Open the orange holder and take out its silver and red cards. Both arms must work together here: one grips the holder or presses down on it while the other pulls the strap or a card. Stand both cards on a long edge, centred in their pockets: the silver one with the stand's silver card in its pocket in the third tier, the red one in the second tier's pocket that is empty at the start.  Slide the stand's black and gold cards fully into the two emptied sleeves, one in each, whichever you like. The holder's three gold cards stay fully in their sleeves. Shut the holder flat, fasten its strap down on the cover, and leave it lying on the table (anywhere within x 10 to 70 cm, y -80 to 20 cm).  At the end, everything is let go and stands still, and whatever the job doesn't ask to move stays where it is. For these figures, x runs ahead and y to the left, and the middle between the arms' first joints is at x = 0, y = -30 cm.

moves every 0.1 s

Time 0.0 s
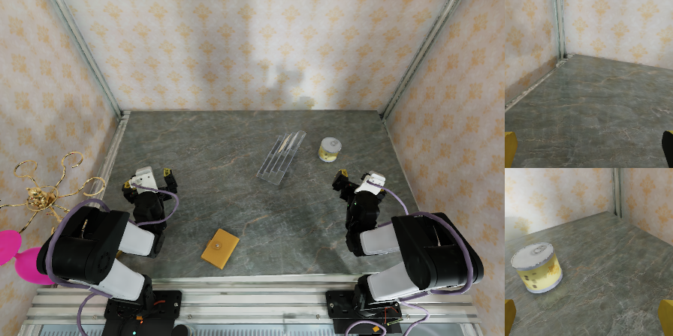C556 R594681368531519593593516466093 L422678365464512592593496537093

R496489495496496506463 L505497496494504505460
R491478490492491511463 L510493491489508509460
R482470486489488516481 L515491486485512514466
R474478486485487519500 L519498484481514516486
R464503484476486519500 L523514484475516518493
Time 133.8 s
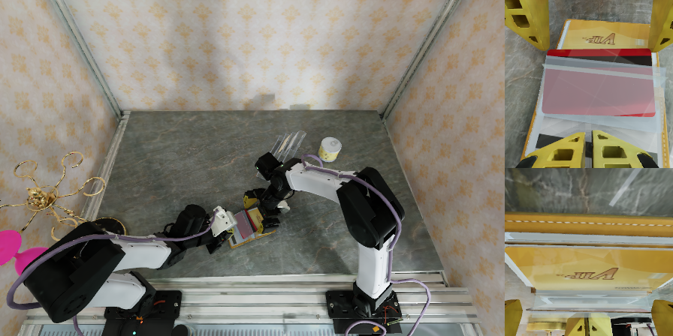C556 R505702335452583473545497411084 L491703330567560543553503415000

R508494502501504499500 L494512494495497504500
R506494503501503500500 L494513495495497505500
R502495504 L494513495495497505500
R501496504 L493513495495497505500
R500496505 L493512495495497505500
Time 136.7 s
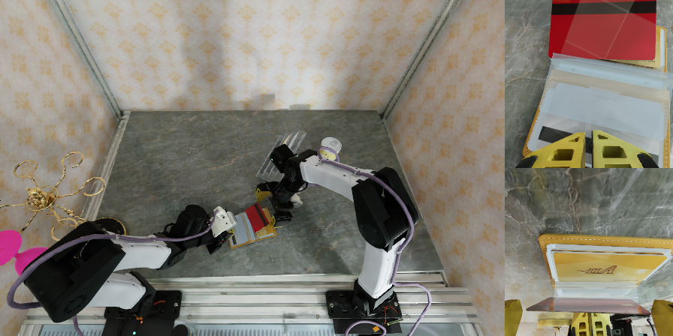C556 R515696339452584475542497409084 L491703330567560543552503415000

R508480501 L493513495495497505500
R507485500 L493513495495497505500
R508491499 L493512495495497505500
R509492498 L493512495495497505500
R507493499 L493512495495497505500
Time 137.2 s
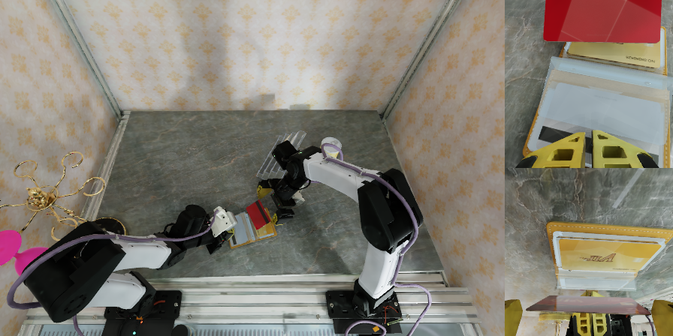C556 R515693340451584476542498409084 L491703330567560543552503415000

R504494499 L493512495495497505500
R502497499 L493512495495497505500
L493512495495497505500
L493512495495497505500
L493512495495497505500
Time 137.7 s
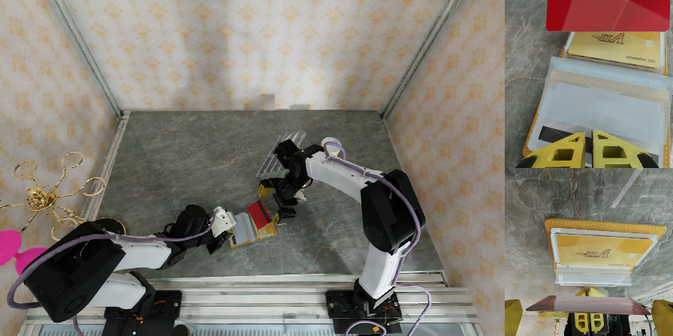C556 R517691340451584475542497409084 L491703330567560543552503415000

L493512495495497505500
R500492501 L493512495495497505500
R500483501 L493512495495497505500
R500475502500499500500 L493512495495497505500
R501472501501498500500 L493512495495497505500
R502472502505493502500 L493512495495497505500
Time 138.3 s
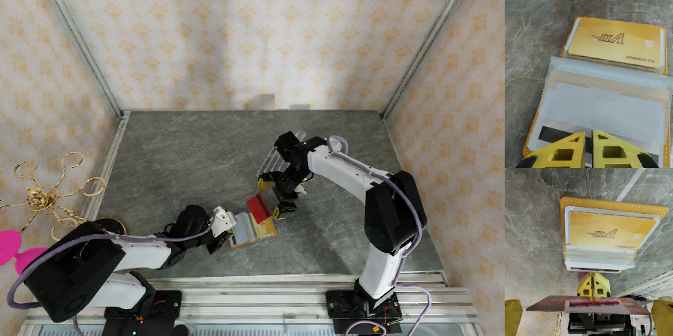C556 R516684342450584476543500410084 L491703330567560543552503415000

R504474501509487503500 L493512495495497505500
R504474504513483504500 L493512495495497505500
R504474506516480505500 L493512495495497505500
R504474508517479505500 L493512495495497505500
R504474509518479504500 L493512495495497505500
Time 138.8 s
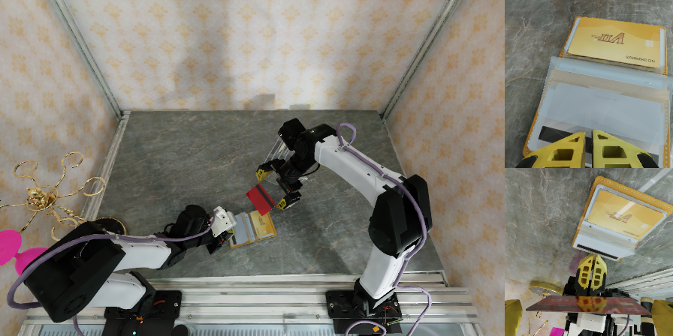C556 R517673345448583480560518422084 L491703330567560543552503415000

R505475511518478504500 L493512495495497505500
R506476513519478503500 L493512495495497505500
R508478515519478503500 L493512495495497505500
R508482516519478502500 L493512495495497505500
R509487517519478501500 L493512495495497505500
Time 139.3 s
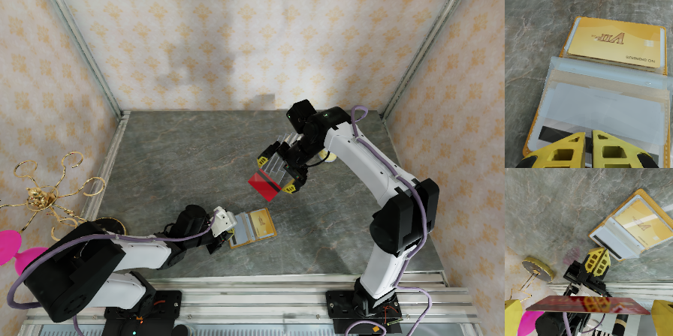C556 R519660350445583488574541447084 L491703330567560543552503415000

R508491519518478500500 L493512495495497505500
R508496521518478499500 L493512495495497505500
R508500524518478498500 L493512495495497505500
R509505525517478497500 L493512495495497505500
R509507526517478497500 L493512495495497505500
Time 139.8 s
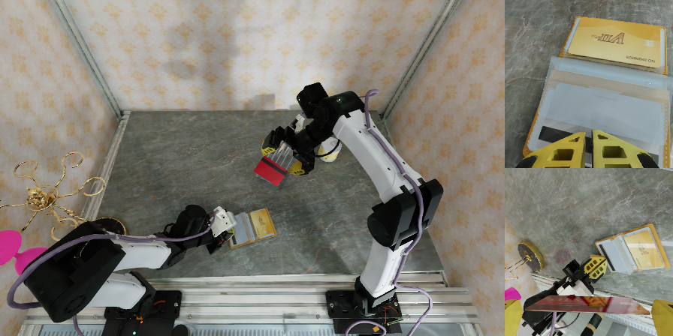C556 R522651358444582495581554478084 L491703330567560543552503415000

R509508527518478497500 L493512495495497505500
R510510527519478496500 L493512495495497505500
R509511527519478496500 L493512495495497505500
R509512528519478496500 L493512495495497504500
R508515529520478495500 L493512495495497505500
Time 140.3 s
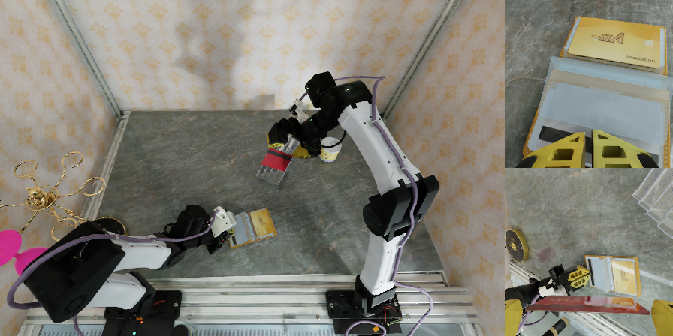C556 R526648366443582501582556513084 L491703330567560543552503415000

R508516530520478495500 L493512495495497505500
R508518529520479494500 L493512495495497505500
R508518531521479494500 L493512495495497505500
R508520531521479494500 L493512495495497505500
R507521532521479494500 L493512495495497505500
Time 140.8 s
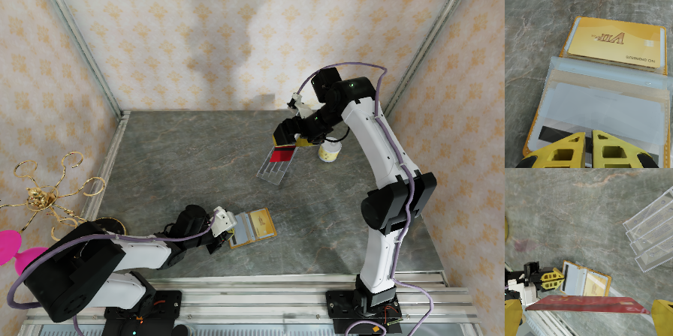C556 R529649372444582505575548545084 L491703330567560543552503415000

R506522533522479494500 L493512495495497504500
R504522535524479494500 L493512495495497505500
R503523536525479494500 L494512495495497505500
R503526537524480493500 L493512495495497505500
R502531535522481493500 L493512495495497505500
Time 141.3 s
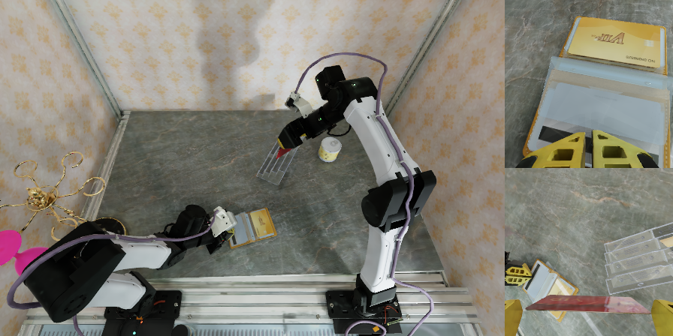C556 R531650379443581513561531573084 L491703330567560543552503415000

R502533532519483493500 L493512495495497505500
R501534529516486493500 L493512495495497505500
R500531527515488494500 L493512495495497505500
R500530526513490494500 L493512495495497505500
R500528525513491494500 L493512495495497505500
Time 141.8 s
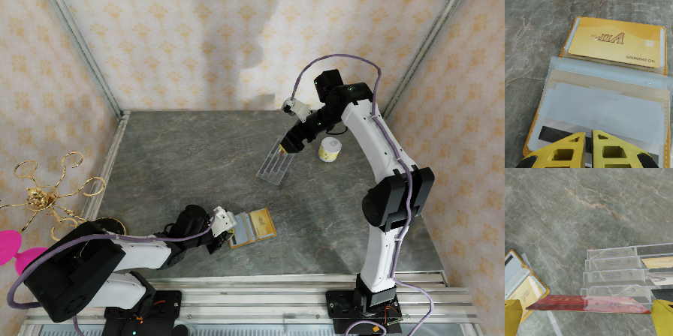C556 R531654382444581516549517586084 L491703330567560543552503415000

R500526525513492494500 L493512495495497505500
R500526523511493495500 L493512495495497505500
R500522520508496496500 L493512495495497505500
R500519518506498497500 L494512495495497504500
R500519516504500497500 L493512495495497505500
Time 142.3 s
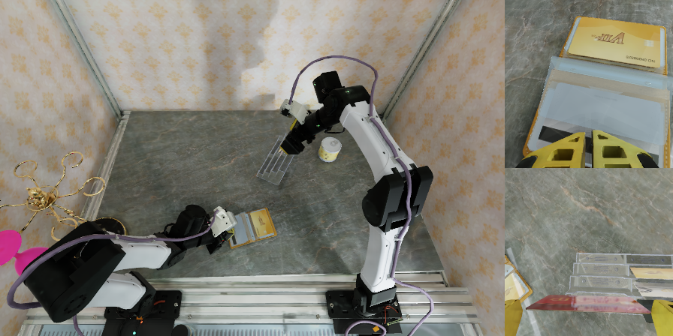C556 R531656385444580519541507591084 L491703330567560543552503415000

R501519515503500497500 L493512495495497505500
R501519515502501497500 L493512495495497505500
R500516513502501497500 L493512495495497504500
R500514511 L493512495495497505500
R500510506 L493512495495497505500
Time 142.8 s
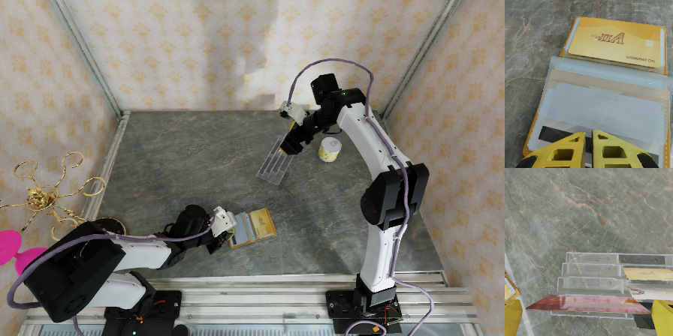C556 R531660389446582521542504591084 L491703330567560543552503415000

R499504503 L493512495495497505500
L493512495495497504500
L493512495495497505500
L493512495495497505500
L493512495495497505500
L493512495495497504500
L493512495495497504500
L493512495495497505500
R490508502 L493512495495497505500
R480516505 L493512495495497504500
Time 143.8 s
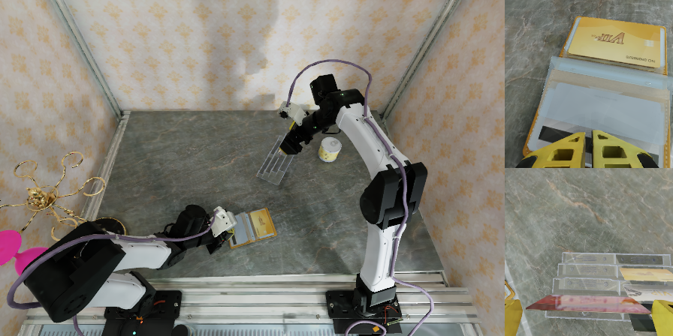C556 R531662390447582522542503591084 L491703330567560543552503415000

R479528507 L493512495495497505500
R479537506 L493512495495497505500
R486540505499502500500 L493512495495497505500
R491535508 L493512495495497504500
R494524508 L493512495495497504500
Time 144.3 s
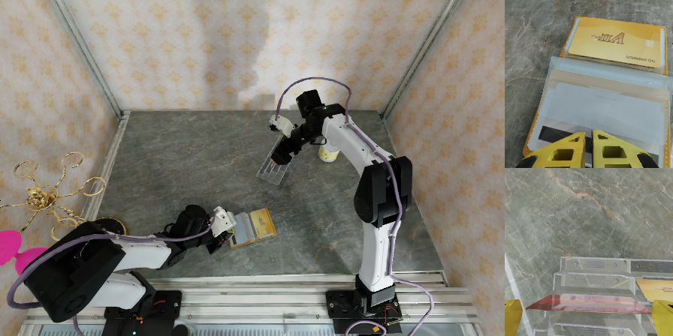C556 R525677390448583519541506591084 L491703330567560543552503415000

R494517508503502501500 L494512495495497505500
R494514506 L493512495495497505500
R494515505 L493512495495497505500
R495515503 L493512495495497505500
R495513503 L493512495495497504500
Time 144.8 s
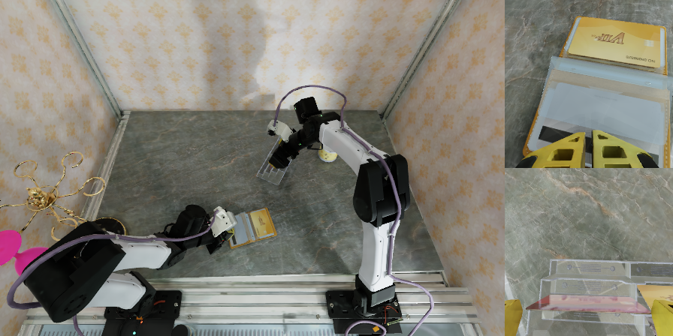C556 R525683391447582521541504591084 L491703330567560543552503415000

R495511502 L493512495495497505500
R494510503 L493512495495497505500
R495508502 L494512495495497504500
R495509501 L493512495495497504500
R495510500 L493512495495497504500
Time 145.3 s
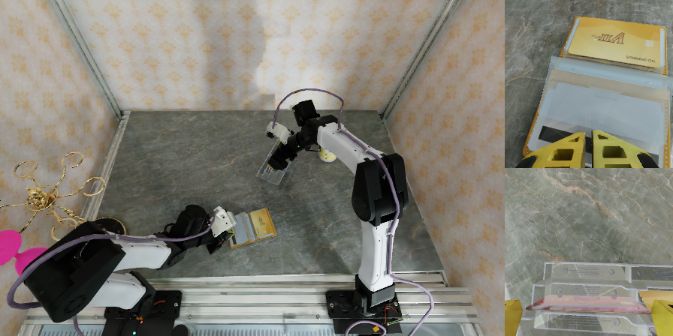C556 R524685392447582521541503591084 L491703330567560543552503415000

R495509500 L494512495495497505500
R496507500 L494512495495497505500
R497505500 L493512495495497505500
R497503500 L493512495495497504500
R498503499 L493512495495497504500
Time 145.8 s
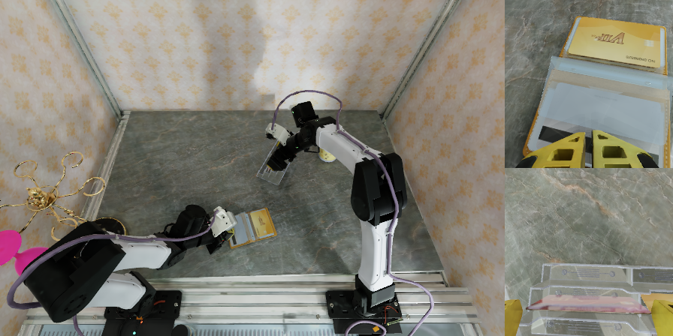C556 R523687392447582522541503591084 L491703330567560543552503415000

R498503499 L493512495495497505500
R498503499 L493512495495497505500
R498502499 L493512495495497505500
L493512495495497504500
L493512495495497505500
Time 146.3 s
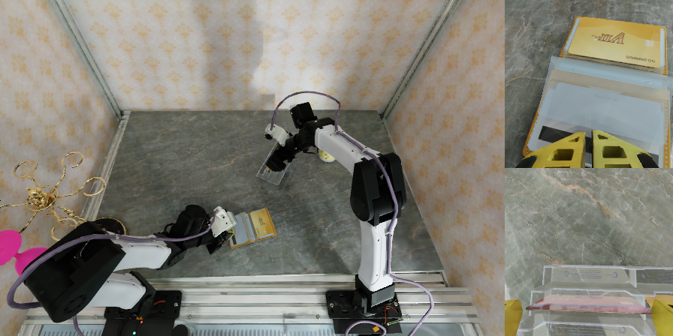C556 R523688392447582521542504591084 L491703330567560543552503415000

L493512495495497505500
L493512495495497504500
R501500500500500500514 L493512495495497504500
R501500500500500500509 L493512495495497505500
R501500500500500500507 L493512495495497505500
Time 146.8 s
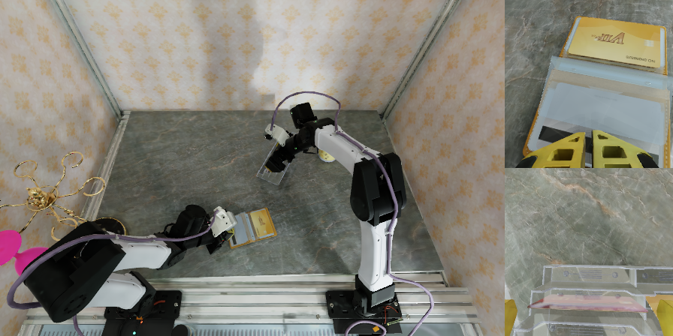C556 R523688392447582521542504590092 L491703330567560543552503415000

L493512495495497505500
L493512495495497504500
L493512495495497505500
L493512495495497505500
L493512495495497505500
L493512495495497504500
L493512495495497504500
L493512495495497505500
L493512495495497505500
L493512495495497505500
L493512495495497504500
R501484502503500505500 L493512495495497504500
R503468504505500510500 L493512495495497505500
R508455507508500515500 L494512495495497505500
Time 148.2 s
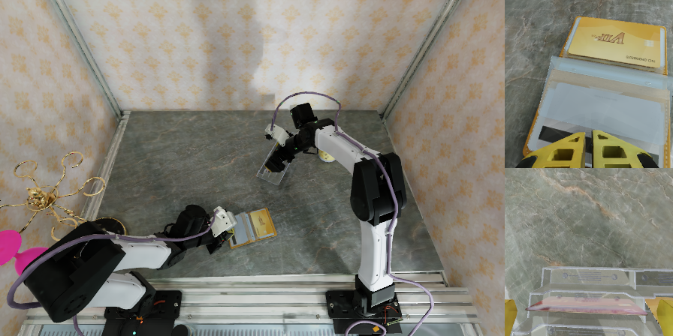C556 R523687392445581522542504591092 L491703330567560543552503415000

R515442510510500519500 L493512495495497504500
R524435515513501521500 L493512495495497504500
R526433518515500523500 L494512495495497505500
R527440515515498523500 L493512495495497505500
R528448513515497522500 L493512495495497505500
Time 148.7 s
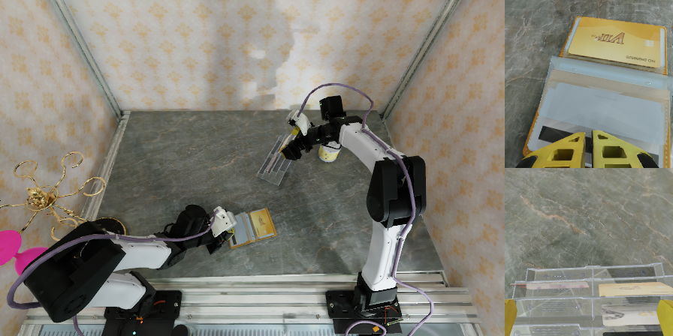C556 R536676400432566532548506588092 L491703330567560543552503415000

R518457507513495517500 L493512495495497504500
R520461505514495517500 L493512495495497505500
R523463504516494518500 L493512495495497505500
R517467501515494515500 L493512495495497505500
R522471503516496515500 L493512495495497504500
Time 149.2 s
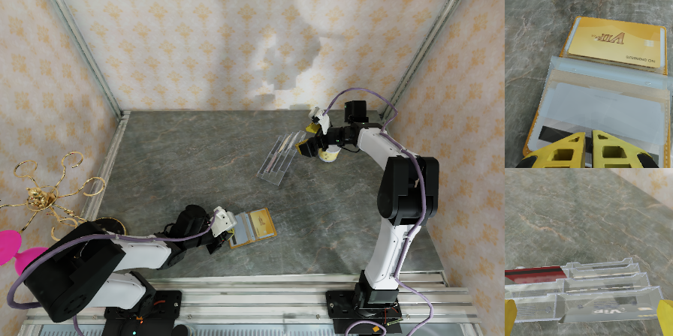C556 R547674404423551538548509587092 L491703330567560543552503415000

R518475502516495514500 L493512495495497504500
R516480500515495514500 L493512495495497505500
R511477501513496511500 L493512495495497505500
R505482501512496510500 L493512495495497504500
R500487500510496510500 L493512495495497505500
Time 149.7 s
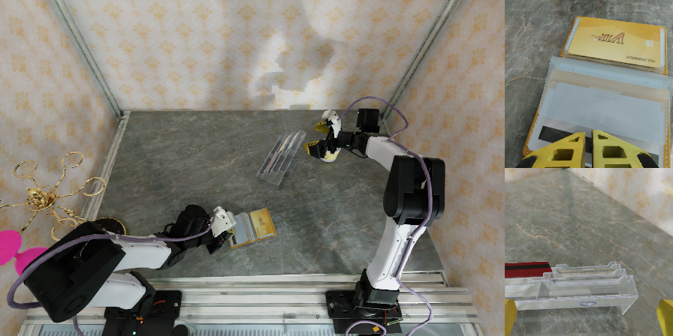C556 R553674405417538542547505588092 L491703330567560543552503415000

R499493499509496509500 L493512495495497505500
R501494500507497508500 L493512495495497504500
R502495502507497508500 L493512495495497504500
R502498502505497507500 L493512495495497505500
R501500500504497507500 L494512495495497505500
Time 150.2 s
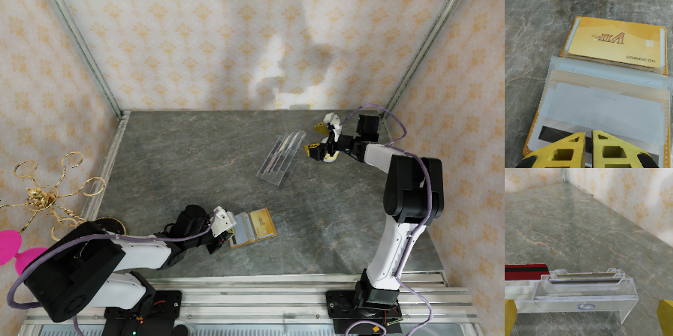C556 R553676405415529544546502589092 L491703330567560543552503415000

R502501500504498507500 L493512495495497504500
R501498499504498506500 L493512495495497504500
R501495500503498504500 L493512495495497505500
R501492500503498503500 L493512495495497505500
R501492499502497503500 L494512495495497504500
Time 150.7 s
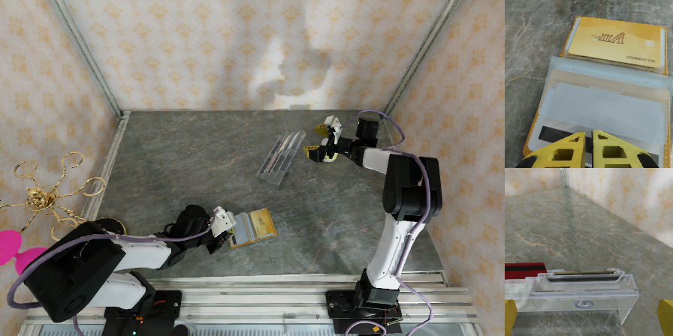C556 R553678405414526545547502588092 L491703330567560543552503415000

R501493499502497503500 L493512495495497504500
R501493498501497503500 L493512495495497504500
R501494499501498502500 L493512495495497505500
R500496500 L493512495495497504500
R500497501 L493512495495497504500
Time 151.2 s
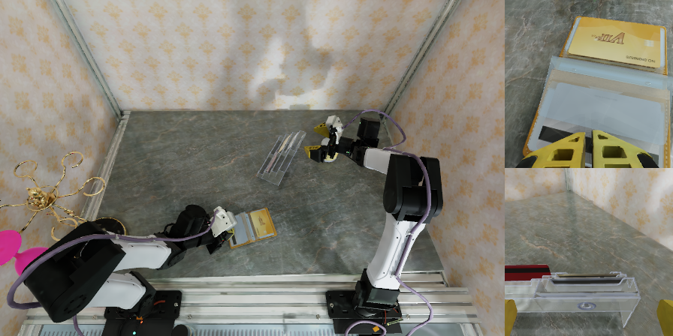C556 R554676405413524543545503589092 L491703330567560543552503415000

R500497501 L493512495495497505500
R500498502 L493512495495497505500
R500498502 L493512495495497505500
R500498502 L493512495495497505500
R500498502 L493512495495497504500
R501498502 L493512495495497505500
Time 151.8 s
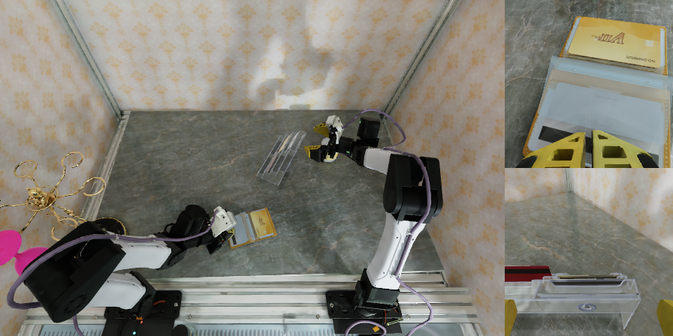C556 R554676405412523542544502590092 L491703330567560543552503415000

L494512495495497505500
L493512495495497505500
L493512495495497504500
L494512495495497504500
R498503501 L495500502495497505500
R495506501 L496487509495497505500
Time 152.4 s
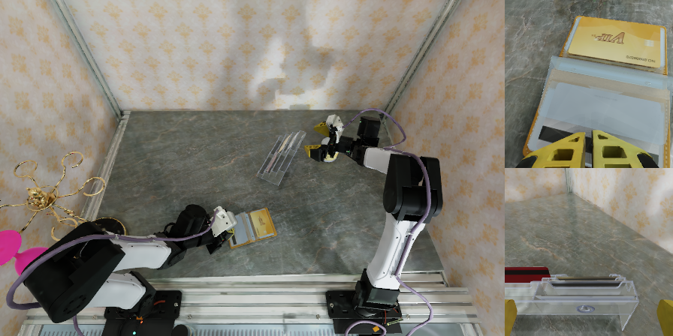C556 R554676405412523543544502590092 L491703330566562542552502415000

R493507502 L491488519495504506500
R491507503 L489489528496511506500
R493506502 L494489525499512503500
R492504502 L501488520501517501500
R491504502 L503488516502518500500
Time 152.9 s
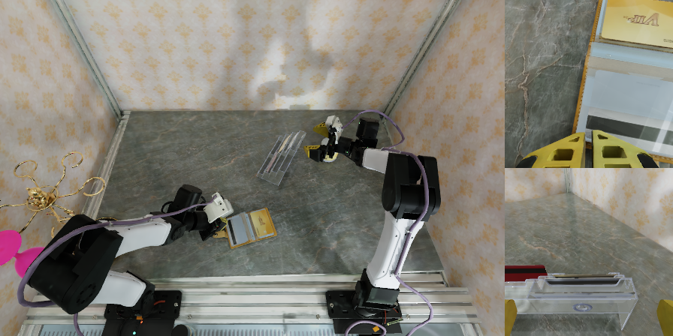C556 R553677406412522543544503590092 L485704337563571531546498411000

R491504502 L503487519503518500500
R492505502 L502488518504514500500
R492505503 L503491515505510499500
R491504503 L504493513505507498500
R491504504 L504495515506504498500
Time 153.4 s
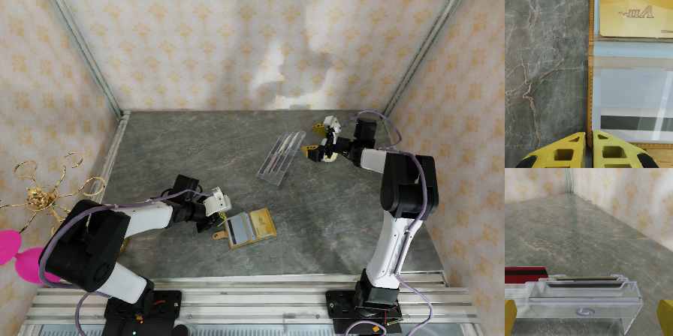C556 R552678406412522542544503590092 L484704340567571521533496406000

R491504504 L504497516506502499500
R492504505 L503500517506500500500
R492503505 L502503518506500500500
R493502505 L502503517505499501500
R494501505 L500503516505499502500
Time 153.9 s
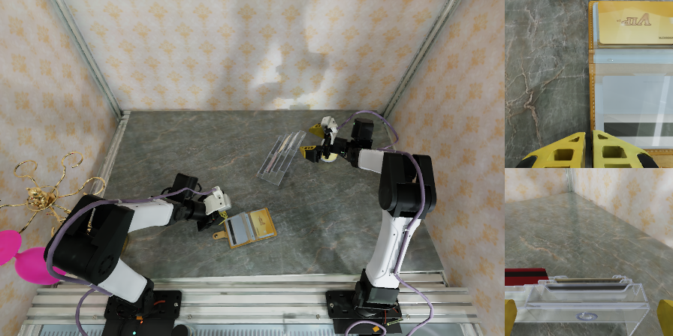C556 R550679406412522542544504590092 L485704341570568519530496405000

R495501504 L499503514505498503500
R495501504 L498503514505498504500
R495501503 L498503513505498504500
R495501503 L498503513504498504500
R496501503 L498503514504498504500
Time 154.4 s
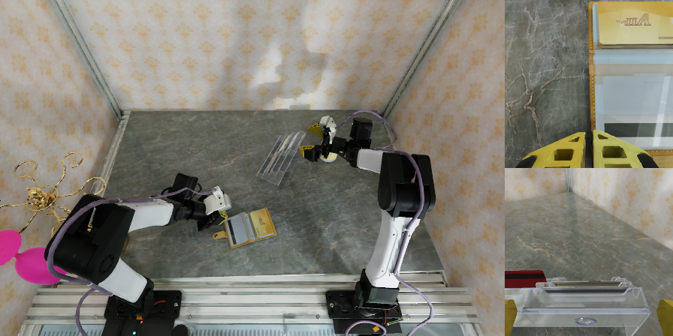C556 R549679407412523542544503590092 L486704341571568519530496405000

R498501502 L498503514504498504500
L498503513504497504500
L498503513504497504500
L498503513504497504500
L498503513504497504500
L498503513504497504500
L498497513504497504500
R499500499 L498493512504497504500
L498489512504497504500
